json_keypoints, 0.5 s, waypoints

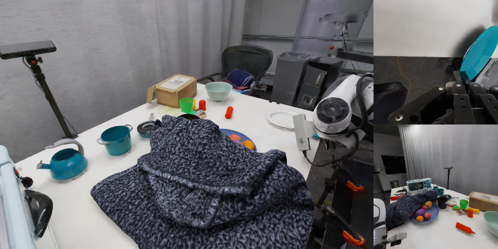R 275 -256 32, -5 -75 -66, 46 -60 65, 5. Camera 297 569 500, 57 -62 -54, -75 -66 -4
{"arm": {"points": [281.8, -166.2, 111.7, 269.5, -248.6, 24.4, 281.0, -263.6, 40.5]}}

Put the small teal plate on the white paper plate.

{"arm": {"points": [362.8, -180.4, 156.3, 337.9, -259.7, 69.2, 343.8, -273.6, 82.4]}}
